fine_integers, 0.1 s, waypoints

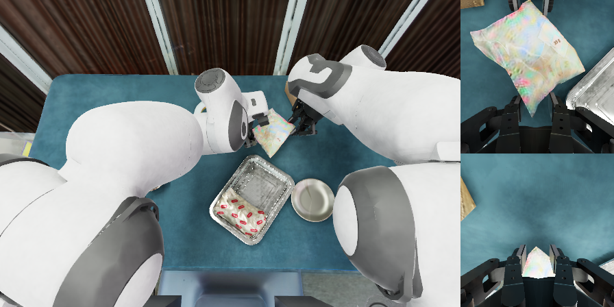R 601 -218 65, -3 33 -94, -99 -16 -2, 32. L 569 -81 65, 6 -33 -94, -98 -18 0, 32. Camera 199 -19 834, 37 1 -93, 0 -100 -1
60146,-21810,6479,-22032,18583,3559,3201,56877,-8060,6519,22246,-18536,3842,3201

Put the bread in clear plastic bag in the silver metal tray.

59236,-21356,8299,-22258,18454,3947,3192,56752,-8401,8553,22270,-18485,3981,3180
